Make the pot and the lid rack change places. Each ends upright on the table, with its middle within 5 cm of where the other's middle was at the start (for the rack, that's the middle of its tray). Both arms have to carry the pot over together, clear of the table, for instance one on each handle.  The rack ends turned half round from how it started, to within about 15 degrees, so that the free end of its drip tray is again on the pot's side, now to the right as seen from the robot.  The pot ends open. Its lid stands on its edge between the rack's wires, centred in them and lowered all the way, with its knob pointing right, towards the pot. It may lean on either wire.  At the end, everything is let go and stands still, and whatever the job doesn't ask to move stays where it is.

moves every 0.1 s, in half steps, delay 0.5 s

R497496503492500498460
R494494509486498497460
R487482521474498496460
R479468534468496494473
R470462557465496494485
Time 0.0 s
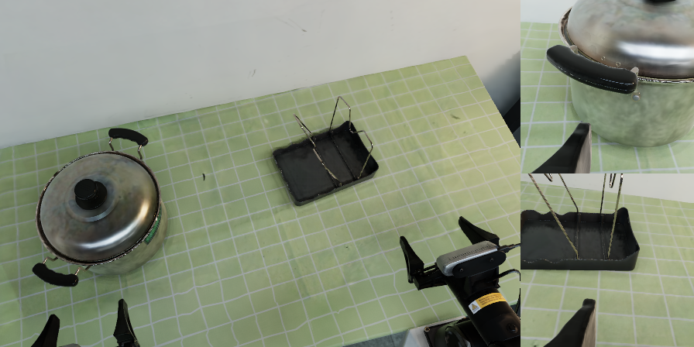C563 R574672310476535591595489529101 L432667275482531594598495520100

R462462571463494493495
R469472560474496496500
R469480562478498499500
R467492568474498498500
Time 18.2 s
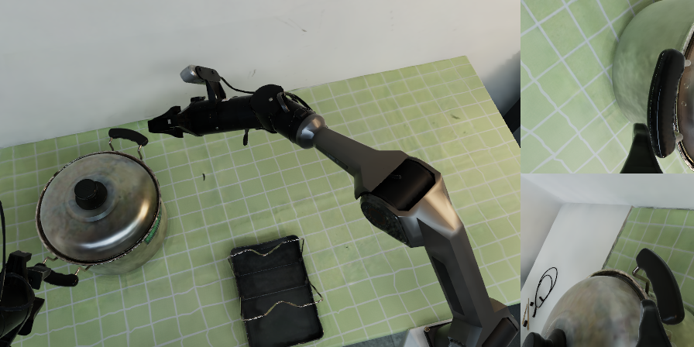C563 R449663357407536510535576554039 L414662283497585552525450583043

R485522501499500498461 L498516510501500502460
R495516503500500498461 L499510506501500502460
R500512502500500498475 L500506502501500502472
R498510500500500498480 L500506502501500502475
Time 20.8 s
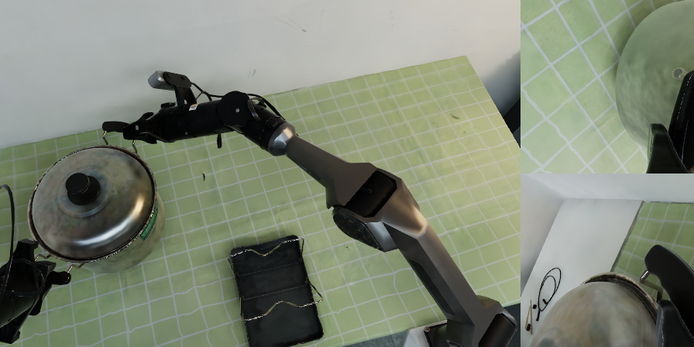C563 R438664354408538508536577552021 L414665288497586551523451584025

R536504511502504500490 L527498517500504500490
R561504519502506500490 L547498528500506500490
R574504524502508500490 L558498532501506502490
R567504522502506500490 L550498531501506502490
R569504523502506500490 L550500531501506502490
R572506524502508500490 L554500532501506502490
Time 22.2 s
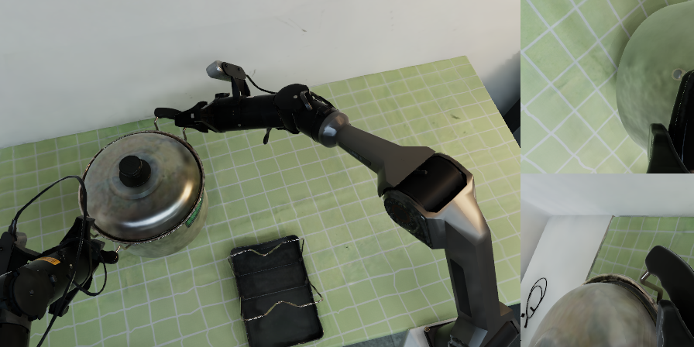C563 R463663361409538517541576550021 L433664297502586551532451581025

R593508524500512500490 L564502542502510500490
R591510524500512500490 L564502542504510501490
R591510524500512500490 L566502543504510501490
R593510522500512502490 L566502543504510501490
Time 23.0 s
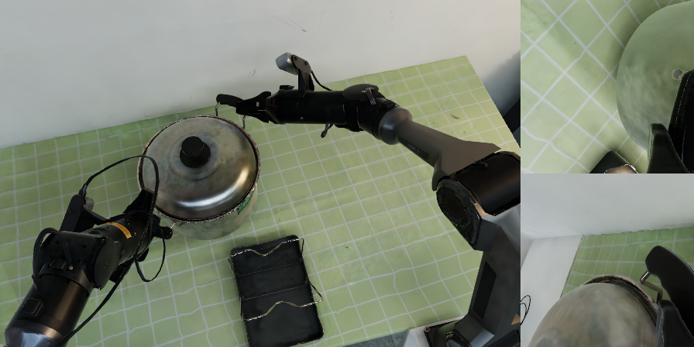C563 R491663368412538528547576544021 L454664308508586550541452577025

R594510519500512500490 L566500541504510501490
R595510517500512500490 L569500539502510500490
R595512517498512501490 L569500539502510500490
R595512515498512501490 L569500537502510500490
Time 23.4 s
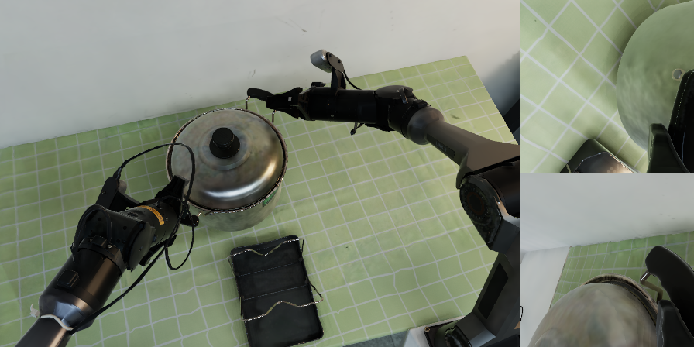C563 R504663371414538533549576541021 L464664314510586549546452575025

R594512512498512501490 L570500535502510500490
R594510510498512501490 L570500533502510500490
R594510510498512501490 L570498533502510500490
R594510510498510501490 L570498533502510500490
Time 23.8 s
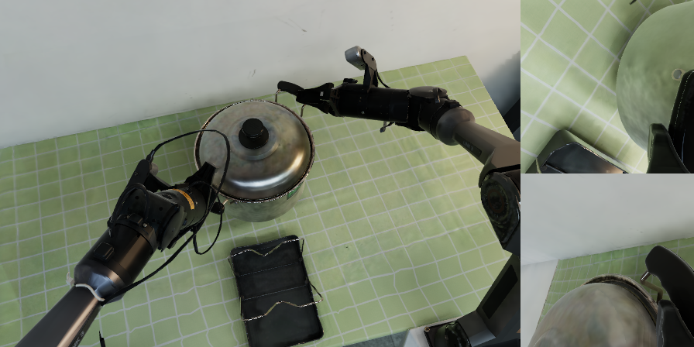C563 R521663375416538540552576538021 L476663321514586549552452571025

R592510510498510501490 L570498533502508500490
R590516509498510501490 L569504531502508500490
R581520507500510502490 L563508530502508500490
R570522507500508502490 L554510525502506500490
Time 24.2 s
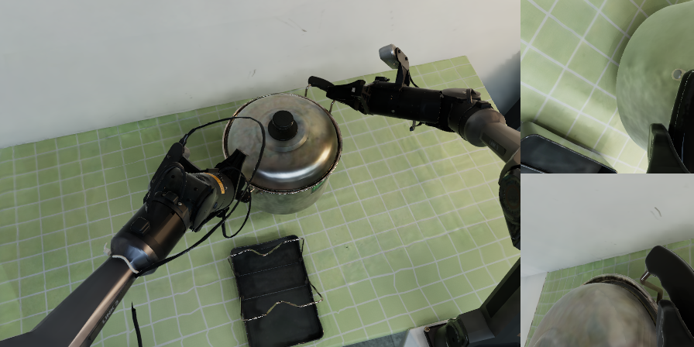C563 R534663377419538545555576534021 L485664326517586548556452568025

R545522503 L533510516
R533530500 L524516510
R527534500497502503490 L519520507502500500490
R525536500 L519522507
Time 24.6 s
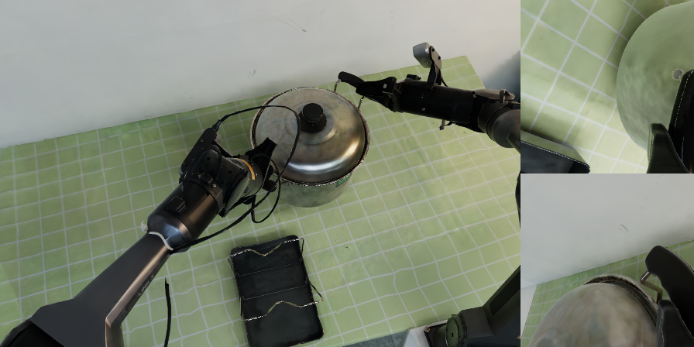C563 R550663380423538551557576531020 L498664332521586547560451563025

R525534500 L519520509502502500490
R521526499 L512514509
R515524499 L508512508
R511524498 L505514505
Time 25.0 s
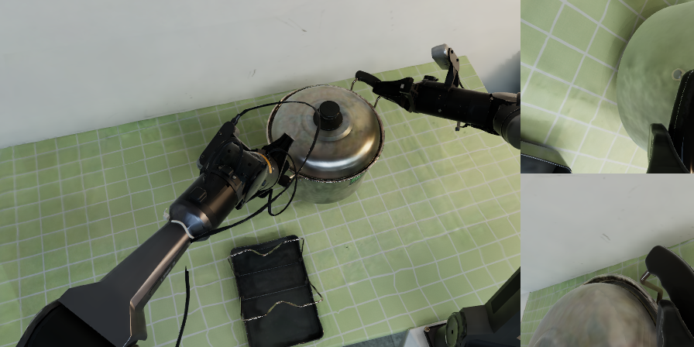C563 R557665381424538553558576529020 L504666335522586546562451561025

R509526498 L503516505
R507528498 L503518505
R507526498 L503514505
R507522498 L501510504
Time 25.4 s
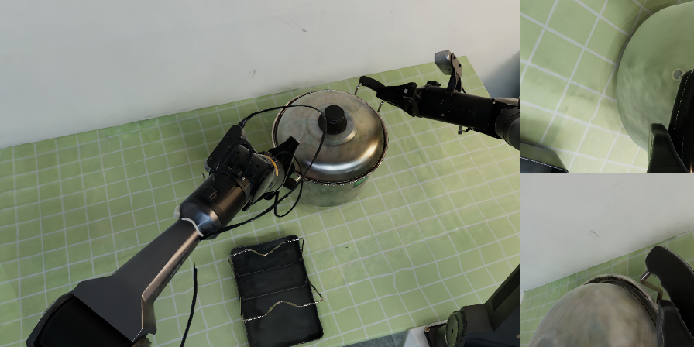C563 R560668381425539553559576528020 L506669335522586545563452561025

R505522497 L501510502
R505520495 L501508502
R505520495 L501508502
R505522495 L501510502
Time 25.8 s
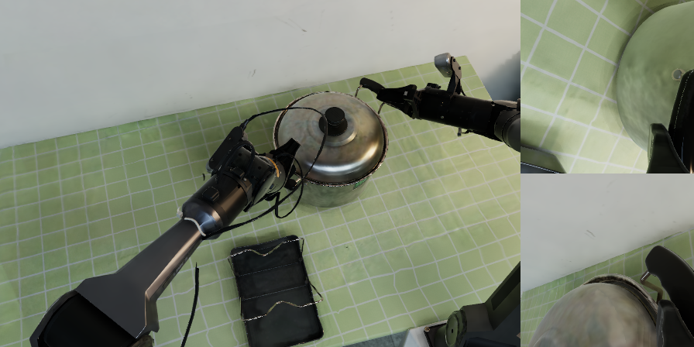C563 R561670381425538554559576528020 L507671335522586545563452561025

R505522495 L500508502
R503520495 L500508500
R503516495 L498506500
R501514496 L498504501
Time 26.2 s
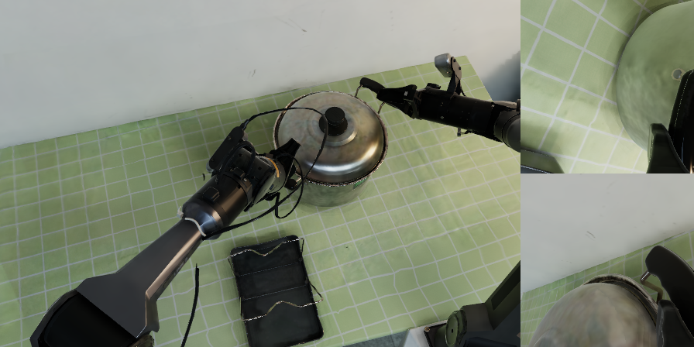C563 R561670381425538554558576528020 L507671336523586546563451560025

R501512496 L496504501
R501512496 L496504501
R501512496 L496504501
R500510498 L496504501
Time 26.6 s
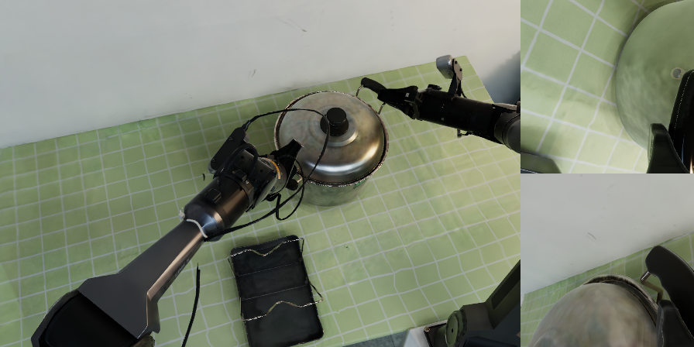C563 R561671381424536555557577529020 L508671336523585547564451559025

R499508498 L498504500
R500508498
R500508498
R500508498
R500506498
R500506498
R500506500
R500506500
R498504500
R499504498
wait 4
R500502500498502500522 L498502500500498500518
R500502500498502500522 L498502500500498500518
R500500500500500500517 L498500500500500500515
R497484503506500501500 L499500496499504504500
R497482505506500501500 L501500494499506506500
R497484503506498501500 L501500494499506504500
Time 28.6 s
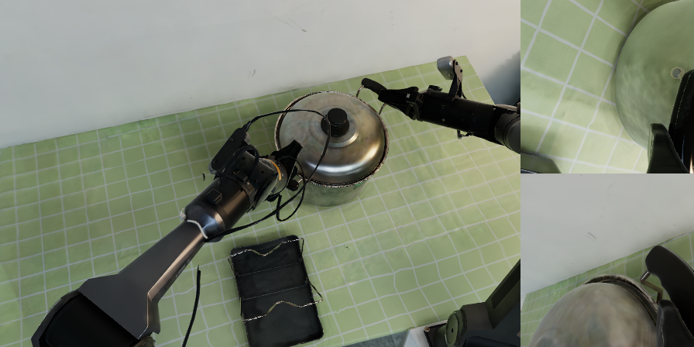C563 R561671381424536554557577529022 L508671336523585547564450559026

R497486503 L501500494499506504500
R509480498 L497486489
R522472493 L492474482
R543460486506504501500 L482460471500506502500
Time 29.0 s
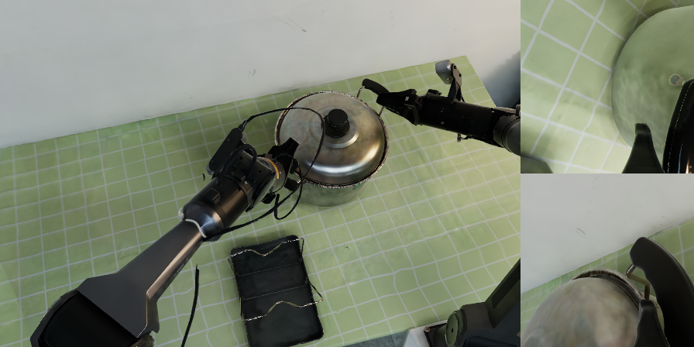C563 R562674380425539554558577525041 L507671337523585548560449562041

R564446480506508501500 L473452465501510504500
R555448484505508503500 L476466470499510504500
R554444482507510504500 L468480470499516506500
R557442477509512504500 L460490470498522510500
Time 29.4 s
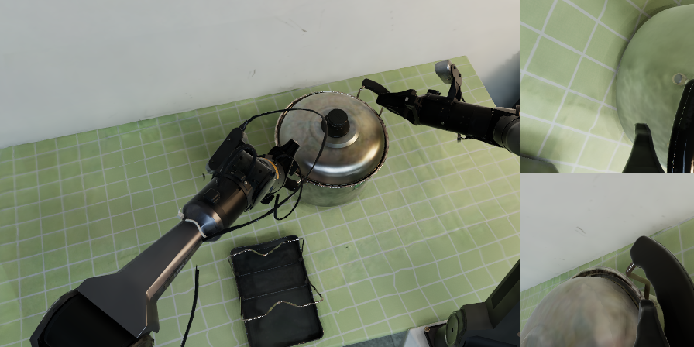C563 R562674380425539554559577526041 L506671336522585547563451560041

R552444480509512504500 L463494473498522510500
R548448481507512504500 L456496471499528512500
R543450482507512504500 L448498467501534515500
R528460486507508506500 L443502462503542515500
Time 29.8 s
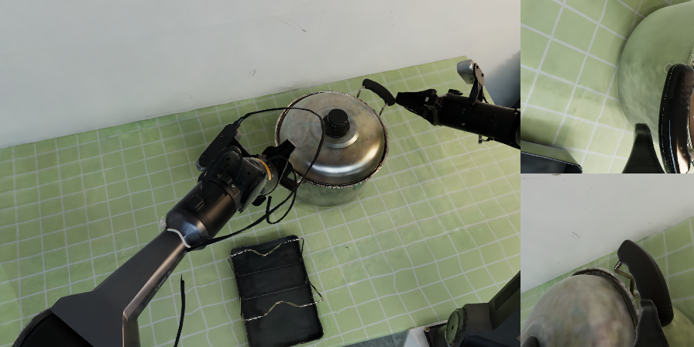C563 R571670378428539557561575525041 L503664332522585548568451555041

R514468493505504505500 L444502460503546515500
R503474497505500505500 L447504463505546515500
R499476498505500505500 L451504464505546514500
R499476498 L456504463505546512500
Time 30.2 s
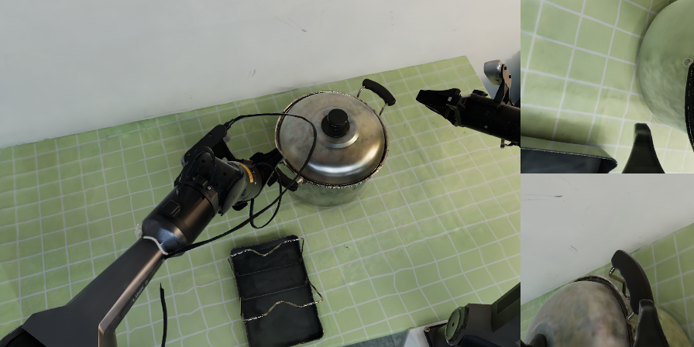C563 R580665375432538563563574523041 L497663328523587544579457544041

R500476498 L457506463505548512500
R500478500 L462506462506548510500
R502486500 L466508463506548508500
R501492502 L472508464507548506500
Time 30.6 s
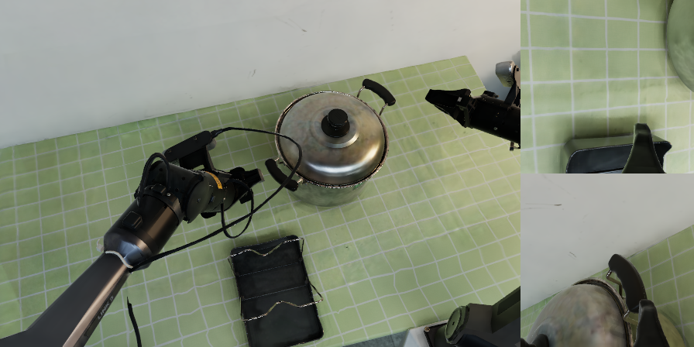C563 R583663374434537565563574522041 L487663323526588540591464521041

R501496502 L475508467509548506500
L479508468509548504500
L483510469509548504500
L487510468510548502500
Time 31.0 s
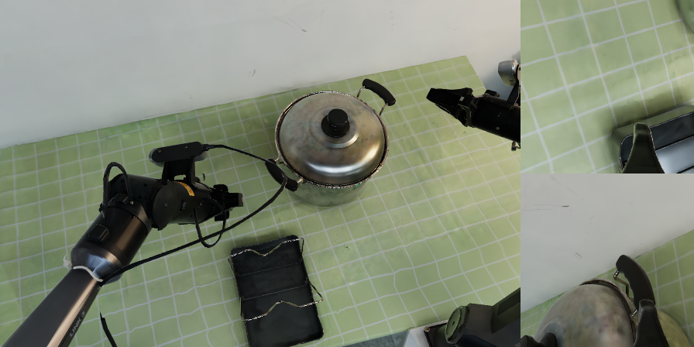C563 R582661373433535565562575523041 L480664318530589535595470494041

L489512469510548500500
L495512470511548498500
L499512471511548497500
L501512471514546495500
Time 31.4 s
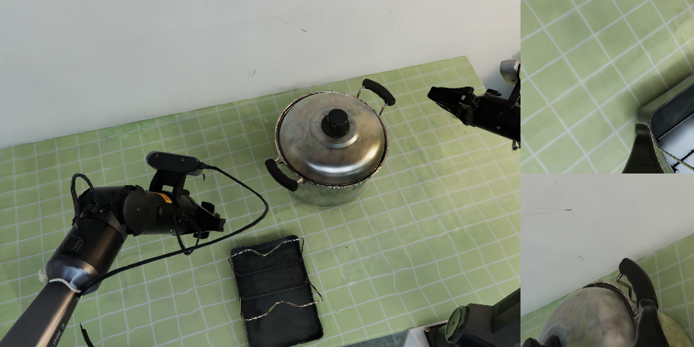C563 R583660374433534566562575523041 L476665313535588531591476466041

L505512472514546495500
L508514473514546493500
L511514472514546491500
L513516472514546491500
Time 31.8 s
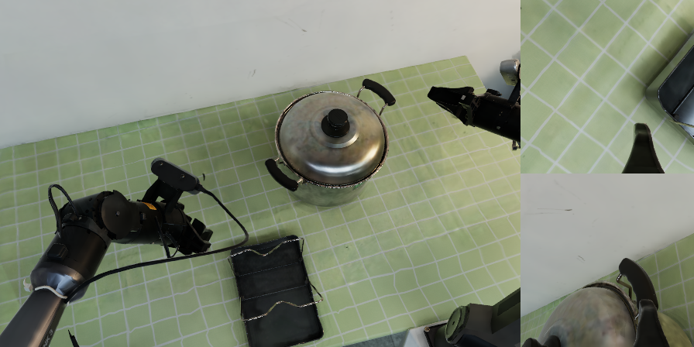C563 R583660374433534566562575523041 L473667309542587525578480440041

L515516473513544491500
L513512480508530492500
L514514483504524491500
L514514483502520490500
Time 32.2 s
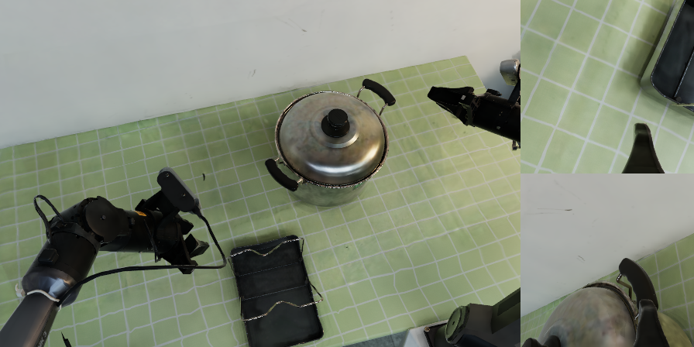C563 R583660374433534566562575523041 L473669305549585521558486420041

L514516483502520490500
L512514484500516492500
L512512484500516492500
L512514484500516492500
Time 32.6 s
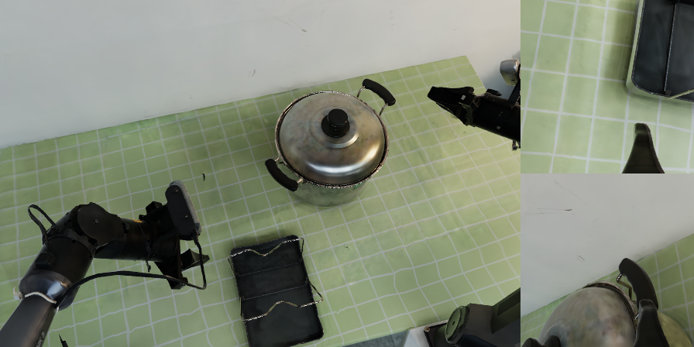C563 R583660374433534566562575523041 L475671302555582516537493408041

L512510486500512492500
L509508490498504493500
L506504493495500495500
L505504495493498494500
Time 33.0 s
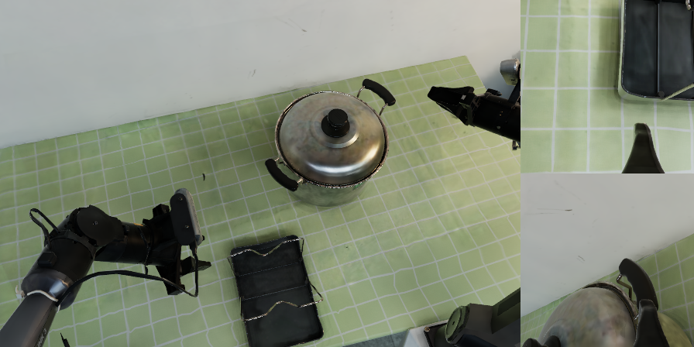C563 R583660374433534566562575523041 L476672300558580513527496404041

L505504495493496494500
L505502495493496494500
L505502495495498495500
L503502497
